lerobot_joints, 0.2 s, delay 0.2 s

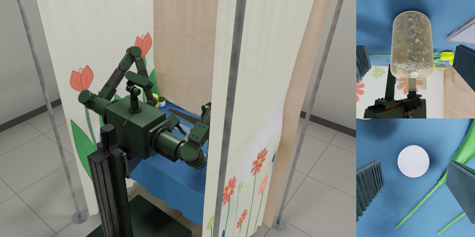R joints 35 89 -48 -104 126 43 17, 349 -185 70, 1 0 -100, 82 -58 1, 63. L joints -39 92 60 -127 41 30 17, 334 -26 85, 20 -74 -64, 97 26 0, 86. Camera -865 -1010 1289, 63 53 -56, 64 -76 0
{"right_j1.pos": 34.8, "right_j2.pos": 89.2, "right_j3.pos": -48.3, "right_j4.pos": -103.9, "right_j5.pos": 125.5, "right_j6.pos": 43.1, "right_j7.pos": 17.0, "right_grip.pos": 73, "left_j1.pos": -38.5, "left_j2.pos": 91.9, "left_j3.pos": 60.1, "left_j4.pos": -127.4, "left_j5.pos": 41.3, "left_j6.pos": 30.5, "left_j7.pos": 17.4, "left_grip.pos": 100}

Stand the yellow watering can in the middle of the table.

{"right_j1.pos": 34.8, "right_j2.pos": 89.2, "right_j3.pos": -48.3, "right_j4.pos": -103.9, "right_j5.pos": 125.5, "right_j6.pos": 43.1, "right_j7.pos": 17.0, "right_grip.pos": 72, "left_j1.pos": -39.6, "left_j2.pos": 91.9, "left_j3.pos": 61.1, "left_j4.pos": -127.0, "left_j5.pos": 40.7, "left_j6.pos": 28.1, "left_j7.pos": 20.6, "left_grip.pos": 100}
